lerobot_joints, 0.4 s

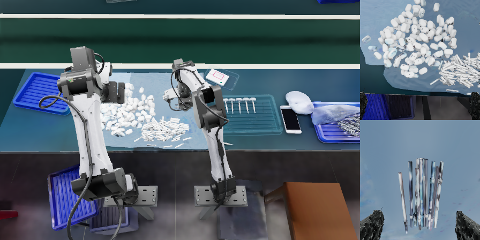R joints 18 137 114 -68 2 -79, 437 -42 27, -1 -3 -100, 99 12 -1, 68. L joints 13 77 99 -84 5 10, 274 232 322, 48 3 -87, 3 -100 -1, 94. Camera -173 -8 945, 49 -1 -87, 0 -100 1
{"right_j1.pos": 18.3, "right_j2.pos": 136.6, "right_j3.pos": 114.2, "right_j4.pos": -68.1, "right_j5.pos": 1.9, "right_j6.pos": -79.3, "right_grip.pos": 72, "left_j1.pos": 13.1, "left_j2.pos": 76.8, "left_j3.pos": 99.5, "left_j4.pos": -84.0, "left_j5.pos": 5.3, "left_j6.pos": 10.2, "left_grip.pos": 100}

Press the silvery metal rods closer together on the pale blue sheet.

{"right_j1.pos": 18.5, "right_j2.pos": 137.6, "right_j3.pos": 112.5, "right_j4.pos": -65.4, "right_j5.pos": 0.1, "right_j6.pos": -79.6, "right_grip.pos": 72, "left_j1.pos": 13.1, "left_j2.pos": 76.8, "left_j3.pos": 99.5, "left_j4.pos": -84.0, "left_j5.pos": 5.3, "left_j6.pos": 10.2, "left_grip.pos": 100}
